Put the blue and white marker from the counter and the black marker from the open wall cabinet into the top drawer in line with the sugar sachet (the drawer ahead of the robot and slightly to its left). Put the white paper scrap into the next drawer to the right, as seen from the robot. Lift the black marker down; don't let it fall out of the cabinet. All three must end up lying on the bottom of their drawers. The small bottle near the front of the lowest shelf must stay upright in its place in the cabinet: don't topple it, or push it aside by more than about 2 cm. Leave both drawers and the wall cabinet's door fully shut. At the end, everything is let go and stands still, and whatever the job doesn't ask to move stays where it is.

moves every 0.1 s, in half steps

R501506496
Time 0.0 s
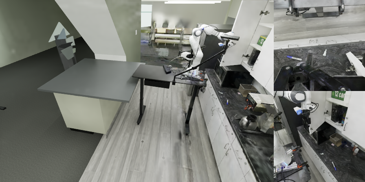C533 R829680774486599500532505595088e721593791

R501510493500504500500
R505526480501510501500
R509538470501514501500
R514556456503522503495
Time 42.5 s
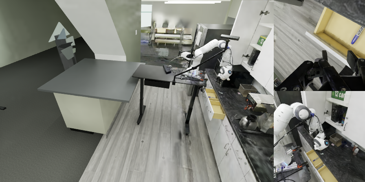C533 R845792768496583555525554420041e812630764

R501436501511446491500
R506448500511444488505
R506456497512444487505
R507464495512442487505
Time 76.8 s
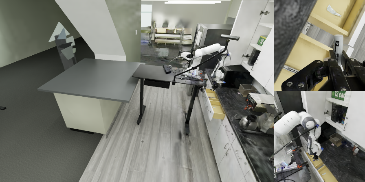C533 R832821745494595468405485474015e818652757

R534588534507468495490
R528576529505476494490
R525584526505480494490
R525590523503480494490
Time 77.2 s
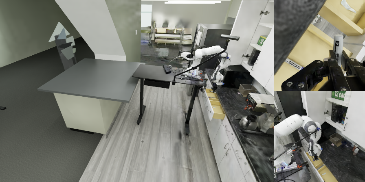C533 R835831750499596471409487462015e820662757

R526596522503480494490
R523606516501484493490
R519612509500488494490
R514604505500492494490
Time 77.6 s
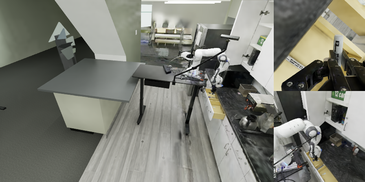C533 R837844753502596472411489456015e821674757

R511606500498494496490
R510600498498494496490
R511590497498494496490
R510580495498494496490
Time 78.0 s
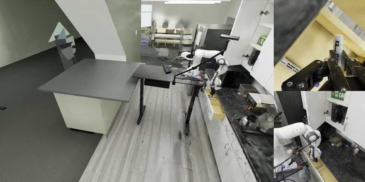C533 R837857753502596472411489456015e820687757

R510570495
R510560495
R507550495
R506538497
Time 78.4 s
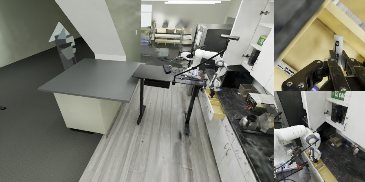C533 R838864753504596472411490455015e818694758

R504534496
R504530496
R501530496
R500530497
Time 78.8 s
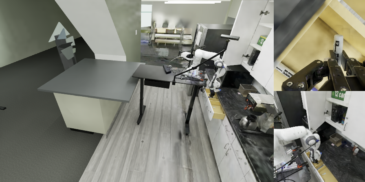C533 R838867753504596471411490455015e817697758

R500526497
R500524497
R500518497e488520489
R500514497e491514489
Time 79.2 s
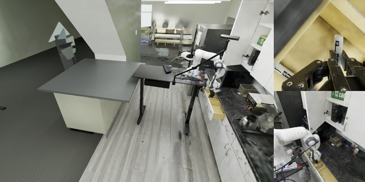C533 R838869753504596471411490455015e816700758

R498512496
R497510494
R497508494
R498508496
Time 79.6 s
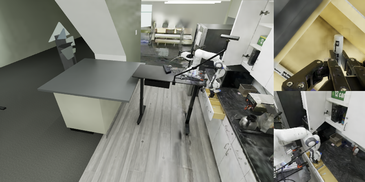C533 R838870753504596472411490455015e816700757

R498508496
R500506497
hold
hold
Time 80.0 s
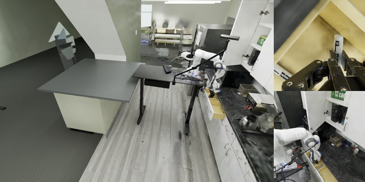C533 R838870753504596471412490454015e815701757

hold
hold
R500498500500500500518
R500498500500500500518
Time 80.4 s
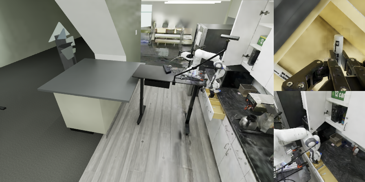C533 R838870752504596471412490454020e815701757

R500498500500500500518
R500496500500500500509
R500490500
R500486500
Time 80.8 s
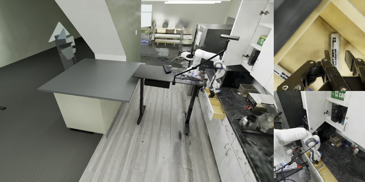C533 R838870752504596471412490454034e815701757

R497460500
R497434500
R492394500
R487362502
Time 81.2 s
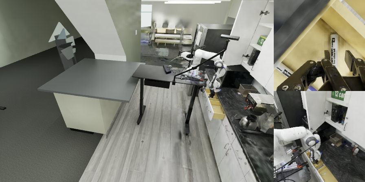C533 R839867752505596472413490452034e816698757

R476350497502498507500
R463348490502494513500
R445372480505486521500
R432394470508478527500
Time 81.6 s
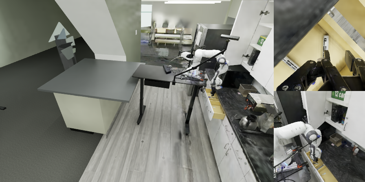C533 R836850751502597474416488447034e820681755

R424420465511472532500
R422438466514466532500
R424452471514462529500
R425458475515460525500
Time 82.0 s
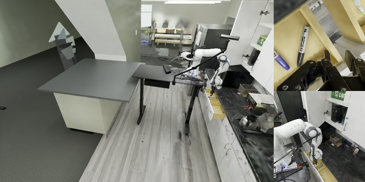C533 R825844744492598480430480431034e821675756

R427464479516458521500e502478504
R428468480516456518500
R427474482516454515500
R423480483516452512500
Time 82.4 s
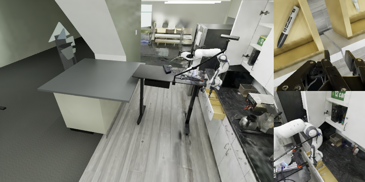C533 R815842741487598483451479415034e820675753

R422490488515454511500
R423500492513456509500
R437520494509464505500
R453532500506472503500
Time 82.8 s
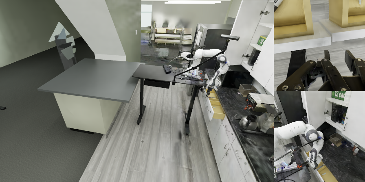C533 R804844738486598486472483405034e816676746

R469534504503482503500
R485536505501490501500
R497534503501494501500e493532493
R503530503
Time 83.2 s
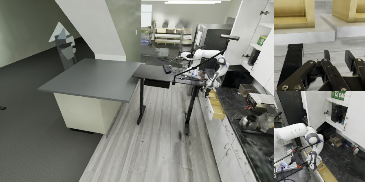C533 R800849739486598486479483404034e814681743

R501524501
R500522500
R499516499
R500516500
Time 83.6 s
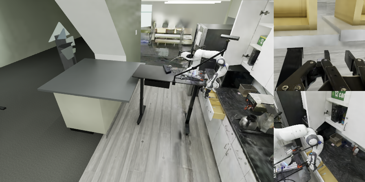C533 R801853739486598486480483403034e814685743

R500516500
R499514501
R499510501
R499504501
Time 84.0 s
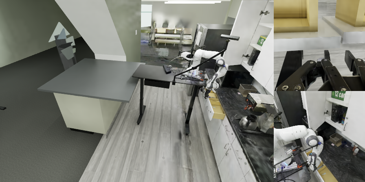C533 R801855738487598486480483403034e813687743

hold
hold
hold
R499496501
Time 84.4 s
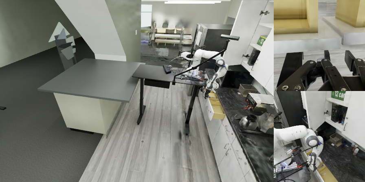C533 R801855738486598486479483404034e813687743

R497496500
R496496502
R496496502
R496496502
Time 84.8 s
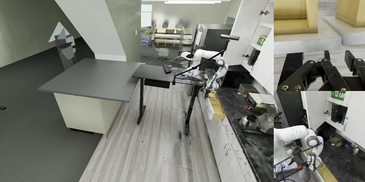C533 R801855739486598486479483404034e813687742

R497496500
R497496500
R499496499
hold
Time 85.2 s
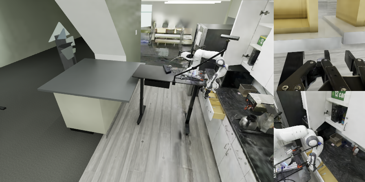C533 R801855739486598487478484404034e813687742

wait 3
R504498498
R510500498499498499500
R530502495495498493500
R549504488492496488500
R579506483486494479500
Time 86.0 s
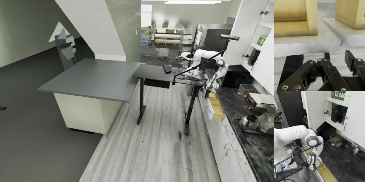C533 R803855738487598485479483404034e813687742

R600506478482492472500
R593504479483494471500
R611502474480496465500
R630498471477494460500
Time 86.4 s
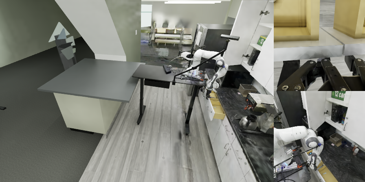C533 R809857737496598478482478404034e812687740

R635494469477494460500
R650492467476492456500
R660488465475490453500e497496494
R653488467478492456500
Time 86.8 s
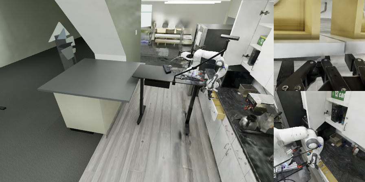C533 R820858734510594469483471406034e811687739

R653488467478492456500
R646488469480492457500
R635490472483492460500
R625494477486492462500
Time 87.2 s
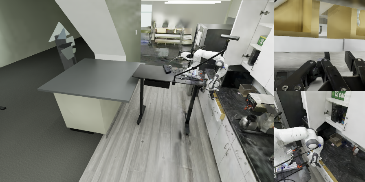C533 R832857731524589462483465408034e811687740

R615496478487494467500e514518529
R604496482489494468500e517518535
R591496486490496472500
R586496487492494473500
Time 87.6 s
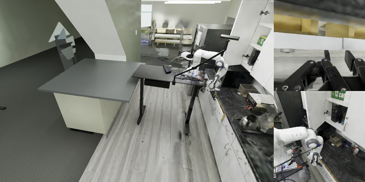C533 R838857729530586459483462409034e812688742

R583496487492496476500
R579496488493496478500e516514536
R579496488493496478500e517514540
R579496488493496478500
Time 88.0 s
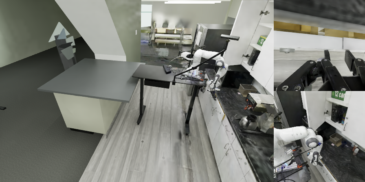C533 R840857729532585458483461409034e814688744

R579496488493496478500
R577496490495496479500
R575496490496496480500
R572496490496498480500e514514538
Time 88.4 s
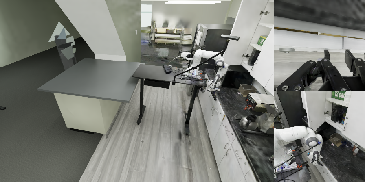C533 R842857728534584457483460410034e815689746

R568496492496498480500e514512535
R565496492498498482500
R563498493498498482500
R561498493499498483500
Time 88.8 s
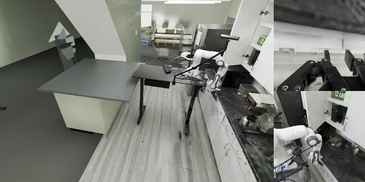C533 R843857728536583456482460410034e816689749

R556498495499498483500
R551496495499498486500
R544496497499498486500
R537496499500498489500
